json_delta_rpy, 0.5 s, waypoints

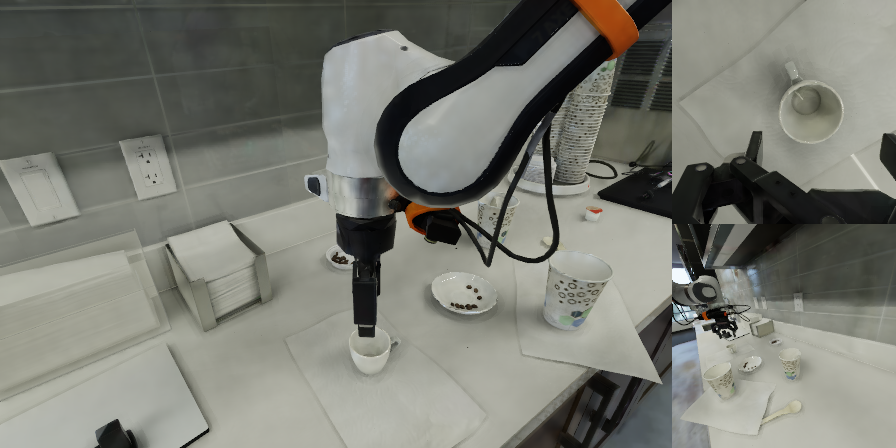R 490 262 110, -1 0 -100, -68 73 1, 88. Camera 221 532 456, 68 -56 -47, -66 -75 -5

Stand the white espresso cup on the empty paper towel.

{"arm": {"position": {"x": 1.7, "y": 0.9, "z": 2.1}, "rotation": {"roll": -0.1, "pitch": -0.7, "yaw": -0.1}, "grip": 1.00}}
